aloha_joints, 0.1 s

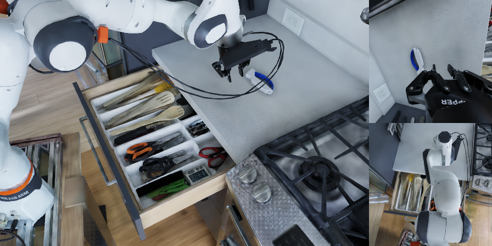R joints 6 31 13 -90 -12 136 -74, 728 221 89, 26 4 -96, -95 -14 -27, 43. Camera 376 -559 798, 14 64 -75, 98 -21 0
[0.112, 0.541, 0.231, -1.566, -0.208, 2.376, -1.297, 0.49]

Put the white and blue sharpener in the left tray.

[0.098, 0.735, 0.266, -1.291, -0.205, 2.301, -1.482, 0.48]
